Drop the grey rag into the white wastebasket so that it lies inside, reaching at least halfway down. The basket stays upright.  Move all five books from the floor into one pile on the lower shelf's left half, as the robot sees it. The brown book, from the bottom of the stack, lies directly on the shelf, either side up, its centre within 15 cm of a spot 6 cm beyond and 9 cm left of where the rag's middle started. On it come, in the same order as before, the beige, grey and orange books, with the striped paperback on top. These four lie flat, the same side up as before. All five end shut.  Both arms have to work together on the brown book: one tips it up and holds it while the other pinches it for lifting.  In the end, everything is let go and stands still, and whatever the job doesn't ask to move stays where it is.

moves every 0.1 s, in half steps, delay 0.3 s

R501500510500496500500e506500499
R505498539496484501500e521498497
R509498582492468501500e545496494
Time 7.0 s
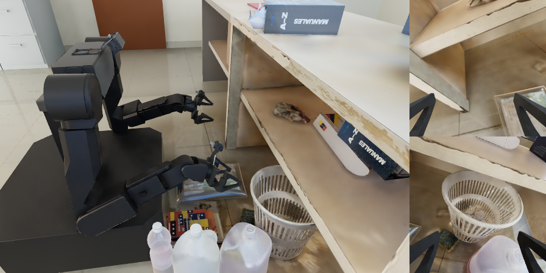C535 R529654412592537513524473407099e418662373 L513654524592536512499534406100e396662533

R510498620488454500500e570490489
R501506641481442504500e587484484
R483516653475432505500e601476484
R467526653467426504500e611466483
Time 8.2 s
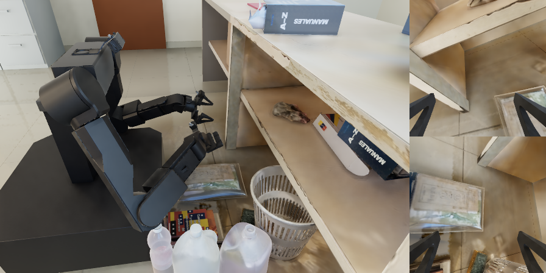C535 R505671469526573563586453519099e465644369 L513654524592536512499534406100e396662533

R491558356434458507500e559414484
R504540351440466508500e549420484
R513524360449474507500e538430487
R515510379457482506500e528442488
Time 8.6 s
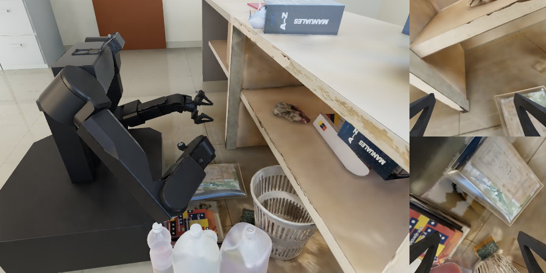C535 R495688450501596527567479571099e481628367 L513654524592536512499534406100e396662533

R513502407467488506500e519458491
R510500441479494503500e511474493
R508500471492500501500e503488494
R504500484
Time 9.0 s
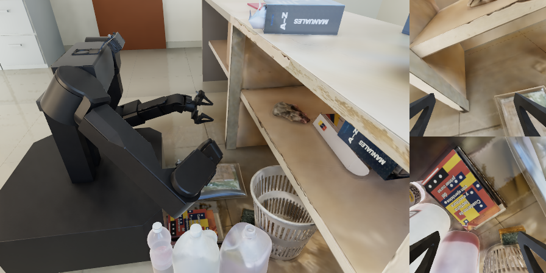C535 R496691426494600494551508585099e489616365 L513654524592536512499534406100e396662533

R504500486
R504500486
R504500486
R503500490
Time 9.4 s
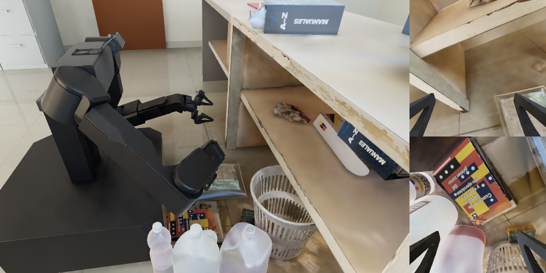C535 R497691422493599488549513586099e490613365 L513654524592536512499534406100e396662533

R503500496
hold
hold
Re500500500 Le502496512
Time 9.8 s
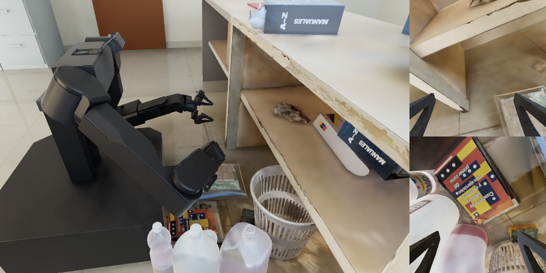C535 R497691421493599488550514585099e490613364 L513654524592536512499534406100e397662533

L532470486493496507500
L565442470488494516500
L600404465483492508500
L601412453479492509500
L584448461482494514500
L577462468485494510500
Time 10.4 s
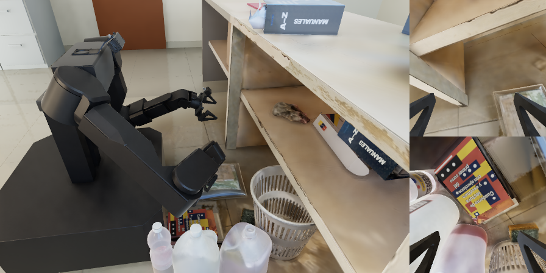C535 R497691421493599488550514585099e490613364 L519649523587546515501529404100e408662533

L568474473486494512500
L571478467486496512500
L575476470486494512500
L573482472486494512500
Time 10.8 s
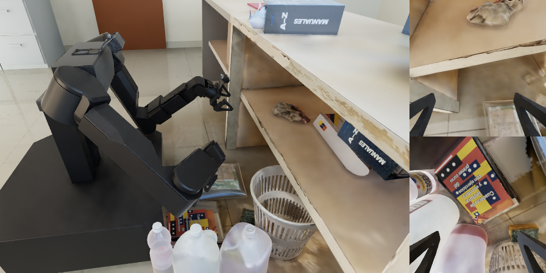C535 R497691421493599488550514585099e490613364 L535637517582555514504519402100e434659526

L575486470486496512500
L574492474488494514500
L572494477488494514500
L549496480491496509500e549462497
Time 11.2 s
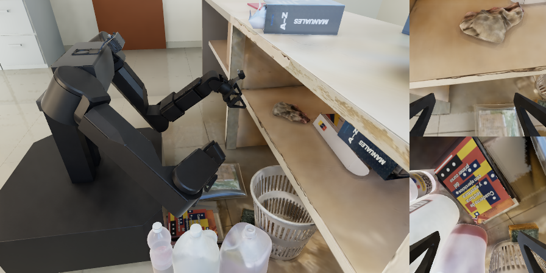C535 R497691421493599488550514585099e490613364 L548633512577563512506511401100e450652520

L541502483491496507500e538468503
L538506487497498510500
L539502495495496509500
L533496494495496505500
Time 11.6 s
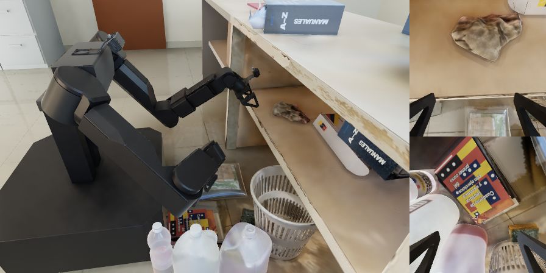C535 R497691420493599488550514585099e490613364 L559632509572569510510504401100e461645517

L526500487494498503500
L521500483494500503500e520478505
L518498484495500503500e519476509
L519494495502500502500
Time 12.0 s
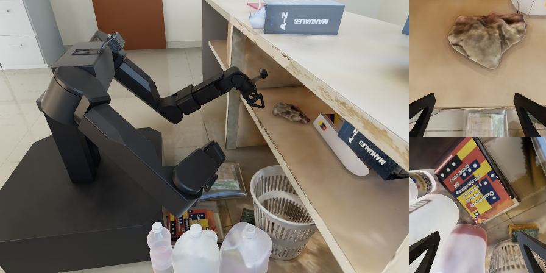C535 R497691420493599488550514585099e490613364 L565633509568572511512504401100e466640517

L519496507
L518498504497496504500
L512496504
L508494501e508486513
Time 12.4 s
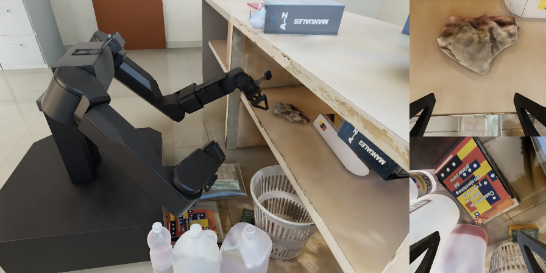C535 R497691420493599488550514585099e490613364 L568633505567574508511501401100e469637517

L504494503e504490515
L503494506
L504494515
L502494512
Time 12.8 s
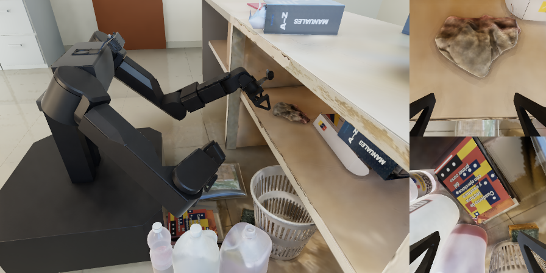C535 R497691420493599488550514585099e490613364 L570633504566575507512498401100e471635517

L503496508
L501498504
hold
hold
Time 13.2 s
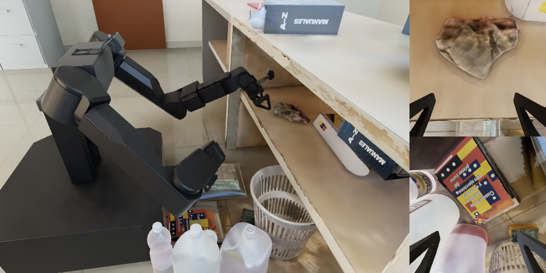C535 R497691420493599488550514585099e490613364 L570633505566575507512499401100e471634518

hold
Re515474506
Re530450514
R505494493496496497500e539432522
R500494500e537432525
R488500502e536432533
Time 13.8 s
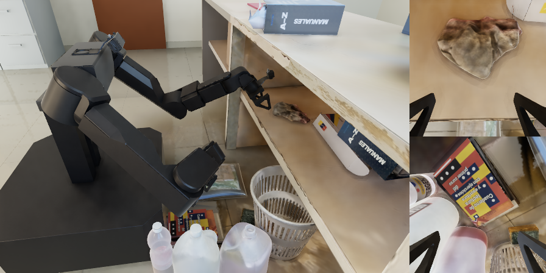C535 R497692421492599488551514585099e491611365 L570633506566575508512500401100e471634518

R487500504e539428542
R497498506
R501498508
R497502508
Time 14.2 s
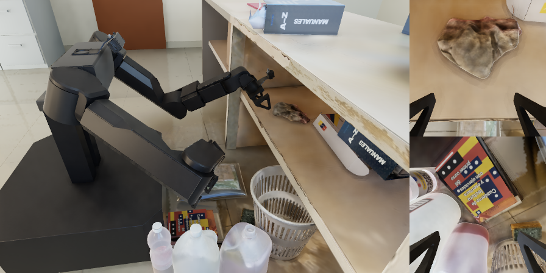C535 R498692419493599486551515585099e496601368 L570633506566575508512500401100e471634518

hold
hold
R504498503
hold
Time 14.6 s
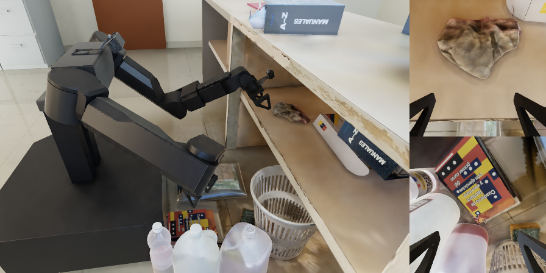C535 R497692419493599487550515585099e499596370 L570633506566575508512500401100e471634518

hold
hold
hold
hold
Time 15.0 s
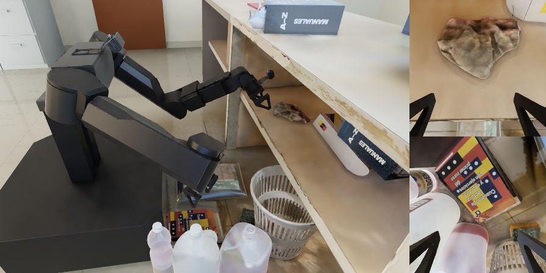C535 R497692419493599487550515585099e499595371 L570633506566575508512500401100e471634518

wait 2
R521520495512498498500 L525512507
R540542487525498495500 L551524513
R538540475519506496500 L547528512
R541550453517510496500 L543532510
R556554457523506493500 L548536506
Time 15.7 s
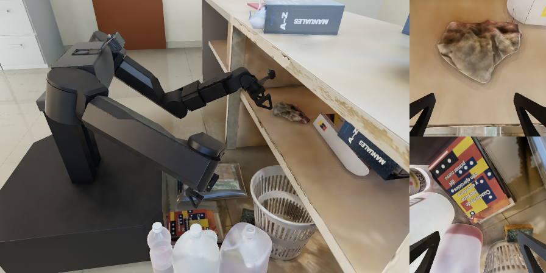C535 R500693422495600495546507588099e499595371 L574633506567574508513500401100e473632518

R544550447513508496500 L540532503
R539560439511510495500 L525530497e518472502
R545564448519506495500 L517532490e512480502
R541558439510508497500 L511524493
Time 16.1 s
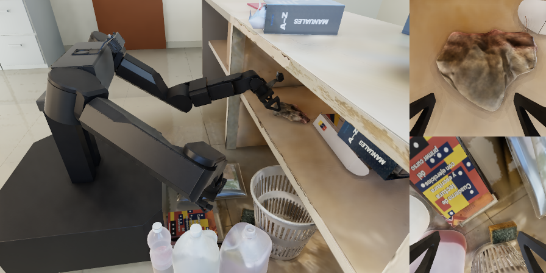C535 R508700422498599514546489588099e496597366 L583638511567574510514501401100e477626519

R532566432501510496500 L510524499
R528572443501508496500 L511528495
R513580447496506499500 L505526493
R506580456492504499500 L497524490
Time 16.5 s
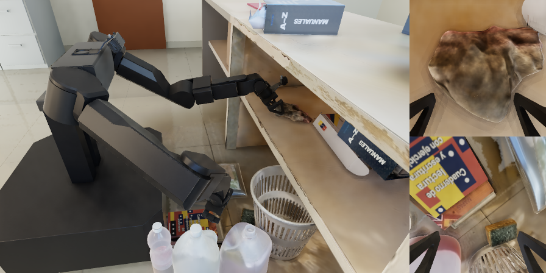C535 R515709419500596528545474585099e494602364 L587642510566574509513500401100e480621519

R503568478 L496522487497502504460
R500562482 L496520487497502504460
R501558476494504499500 L496518487497500504460
R499566476494504497500 L496516487497500504460
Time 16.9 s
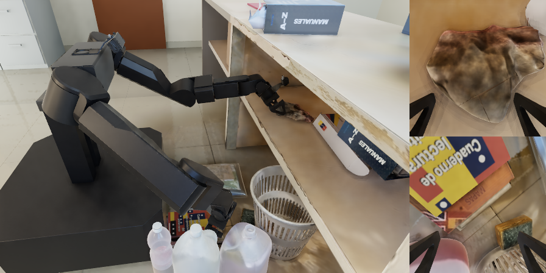C535 R518720414502595530547473584099e493608366 L589642511567574509513500401093e481620519

R497578475492504497500 L495514491500500502460e499498506
R497590475492504497500 L497512492500502502460e501498506
R499604478494502499500 L497510495504504503460
R499616476492502499500 L496510497
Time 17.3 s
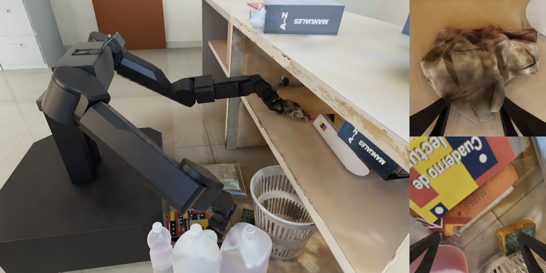C535 R518723415500595531547473584099e493611368 L589643511567573509514499401059e481620519

R499616478492502499500 L496510499
R499616478492502499500 L496510499
R498616486492500499500 L481484489502510500490
R497616494492500499500 L466460481506522497490
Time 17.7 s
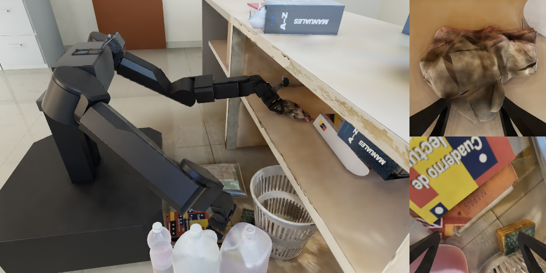C535 R518723415501595531547472584099e493611368 L589643510567573509513500401059e481619520

R498616500492500499500 L463442477508526489490
R498616512492496499500 L466424481508526485490
R501616522492490499500e486592591 L469410476508528483490
R502614529494490499500e485594595 L473414474508524483490
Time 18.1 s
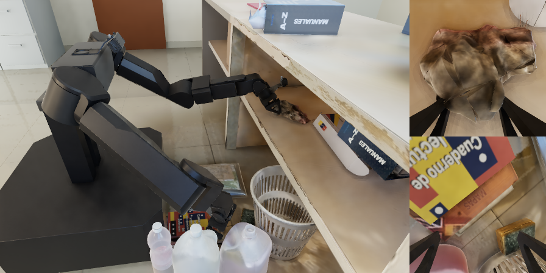C535 R518723415501595531547472584099e493611368 L584641507565576503503501400058e479622522

R505614537496492497500 L472426468508526485460
R508612547498488498500 L469432457508530485460
R500500500500500500500 L500500500500500500460
R500500500500500500500 L500500500500500500460
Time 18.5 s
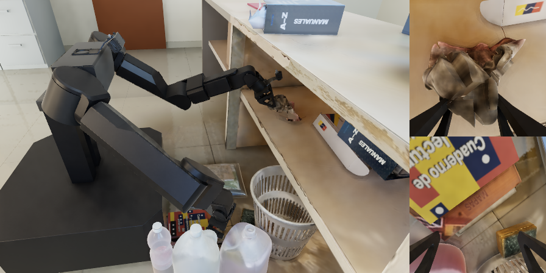C535 R517722415499596527544476587100e494611370 L578631501568573494485506401051e475626526

R490474501514494502500 L497500495
R515496480 L499478492501504494490
R513500478 L501482494501502494490
R513500476 L501482494501502494490
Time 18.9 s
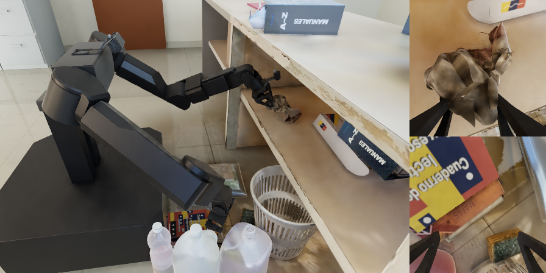C535 R516720421497594533540471587099e494610370 L576630499567574491479507402051e475626527

R513500478 L501482494501502494490
R513500478 L501482494501502494490
R511500477 L501484496
R509500481 L502488498
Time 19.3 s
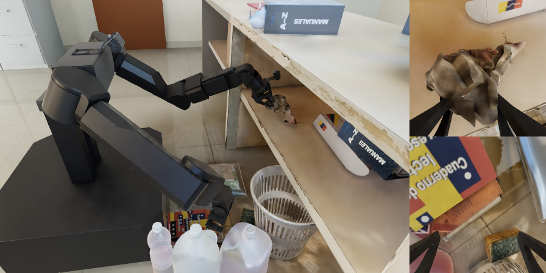C535 R516720421497594533539470587099e494610370 L575630498567574490478507403051e475626527

R507500491 L502492500
R506500497 L502494502
R504498501 L502494502
L502494502
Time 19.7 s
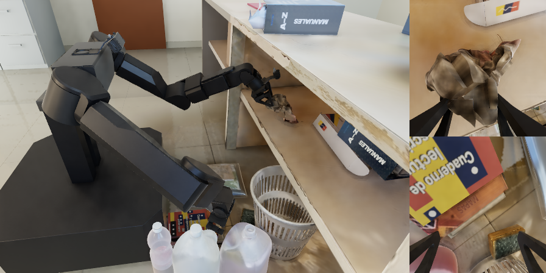C535 R517720418498595532540471587099e494609369 L575628498568573490478508403051e475626527

L502496502
hold
hold
hold
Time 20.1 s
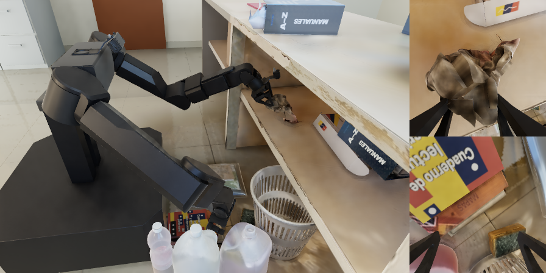C535 R518720418498595532540471587099e494609369 L575628498568573490478508403050e475626527

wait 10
R502498482498506500500 L488478482503512494490
R505496462494510497500 L477456465508524487490
R501496464496510499500 L480454467506520487490
R496494471498508500500 L478464457506520489490
R497492477498510500500 L473470446508526489490
R495492481498508502500 L478476453505522491490
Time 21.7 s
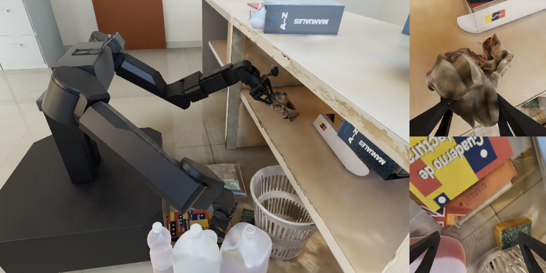C535 R519720412501596529544474586099e493608366 L573623494571569485469512406050e474626529

R497496494 L478486451505520493490
R497496508 L476490440507526493490
R497496510 L478492440507524495490e504494501
R497496510 L478492436505522495490
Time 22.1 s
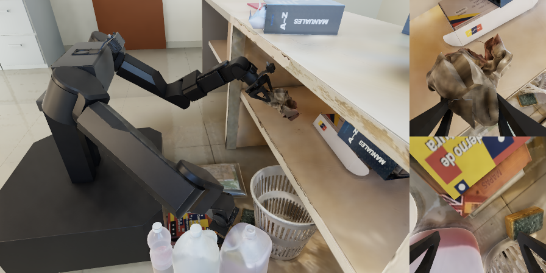C535 R519719406503597526548476584099e492607363 L569617486572565477456519412050e475625529

R497498510 L479488433509526493490
R495498509 L480482437507524493490
R495516509 L481480429505524491490
R495532507 L481476419505528491490
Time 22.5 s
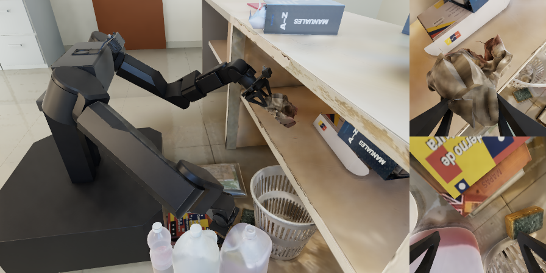C535 R520719406503597526548476584099e492607362 L565617475569565469442524422050e475625529

R496538501 L481478421505526493490
R494550501 L484480413505528493490
R494552503 L482490411505532493490
R494546501 L487494421505526495490
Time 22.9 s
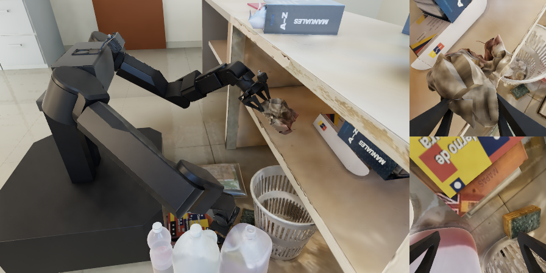C535 R520720407504596527549474583099e492608363 L561617465566564462432531434050e476623528

R492544501 L488502424505524495490
R494544501 L489506418507528493490
R492542503 L490506426507524495490e521472477
R492540501 L490508426507524495490e524468475
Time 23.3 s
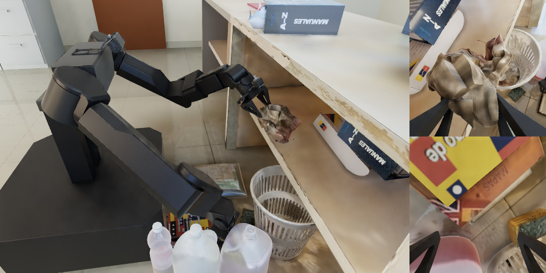C535 R520726407504596527549474583099e491613367 L558616452561563452422537449050e479620525

R492540501 L490512424507528493490
R492536501 L493512432506524497490
R490536501 L492518428506524497490
R492534501 L492520424507526493490
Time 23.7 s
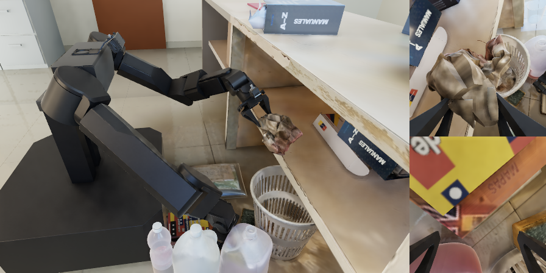C535 R521731408504596528549474583099e491616370 L556620440555563445416543466049e482616522

R490532499 L494518439506520497490
R490524497 L495528445506518497490
R490516499 L499540447505518495490
R492516499 L496536457504514499490
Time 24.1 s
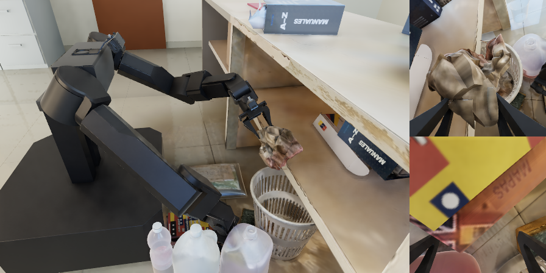C535 R521734408504596528549474583099e491619373 L554625430547564439413547482049e485612517

R490516501 L497542465504510499490e509482477
R490516501 L502550470503510496490e509484479
R490512501 L503554480506508497490
R494506503 L504556482504506501490
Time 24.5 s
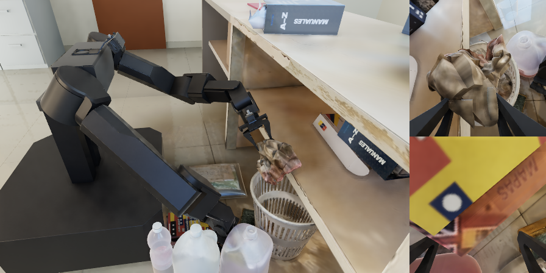C535 R521735408504596527549474583099e490620373 L554633424542565436413548492049e486610513

R496504501 L500556474502508498490
R496502499 L496560471504508501490
L494536473
L495532477
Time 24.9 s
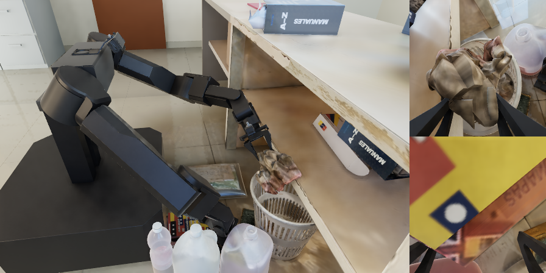C535 R520737408504596527549475583099e490621374 L556644423540564435414551498049e487609512

L493532475500504500490
L491538475502506500490
L487536474502506502490
L487532474
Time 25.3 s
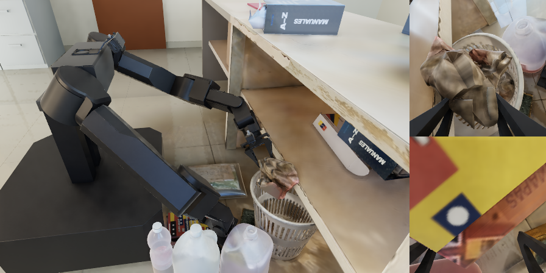C535 R520737408504596526549475584099e490621375 L557651422539565435415552500049e488608509

L487528474
L487528476502504502490e503494478
L487528476e503494478
L493524481504504501461
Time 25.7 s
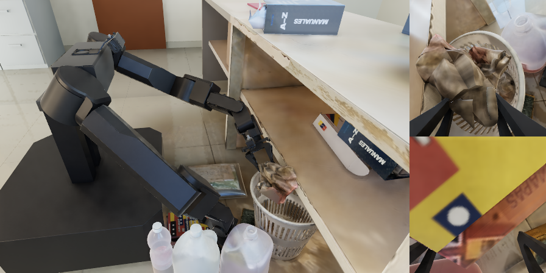C535 R520737408504596526549475584099e490621375 L557655421538564434415552502049e488608507

L497506479500502498482
L493500475
L491496475
L491494475
